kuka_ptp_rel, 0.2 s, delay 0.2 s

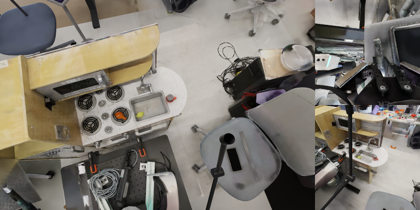R joints -60 -58 119 -92 15 85 130, 233 442 328, 17 -73 -66, 97 22 0, 22. Camera 254 -196 1070, 28 -8 -96, -27 -96 0

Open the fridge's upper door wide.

PTP_REL {A1 -1.13, A2 -0.41, A3 0.38, A4 1.94, A5 0.65, A6 -0.95, A7 0.47}
GRIP(4.0)
